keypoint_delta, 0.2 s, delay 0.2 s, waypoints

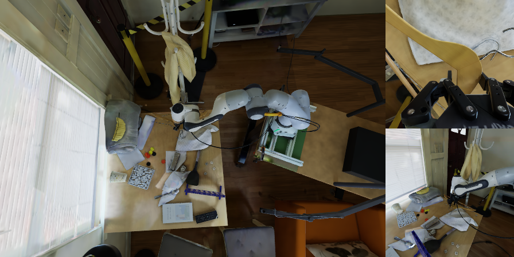R -106 1471 391, -5 100 -5, -39 -7 -92, 53. Camera 1552, 0 97 24, 100 0 0

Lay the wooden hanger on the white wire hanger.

R493532497486496466520503540
